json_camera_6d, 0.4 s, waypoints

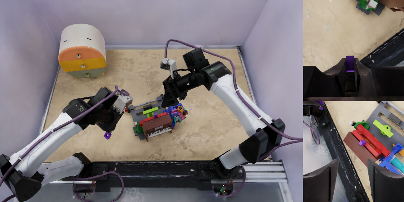R 58 -1 807, -77 31 56, 40 -44 80, 52. L -164 103 840, 26 17 95, 77 55 -31, 14. Camera 966, 0 -49 -87
{"right": {"position": [0.058, -0.001, 0.807], "rotation": [-0.497, -0.841, -0.212, 0.404, -0.441, 0.802], "gripper": 0.052}, "left": {"position": [-0.164, 0.103, 0.840], "rotation": [0.580, -0.815, -0.013, 0.771, 0.554, -0.313], "gripper": 0.014}}

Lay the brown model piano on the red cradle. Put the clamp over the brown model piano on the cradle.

{"right": {"position": [0.056, -0.028, 0.796], "rotation": [-0.167, -0.906, 0.390, 0.543, 0.245, 0.803], "gripper": 0.051}, "left": {"position": [-0.146, 0.084, 0.832], "rotation": [0.568, -0.812, -0.135, 0.733, 0.574, -0.366], "gripper": 0.000}}
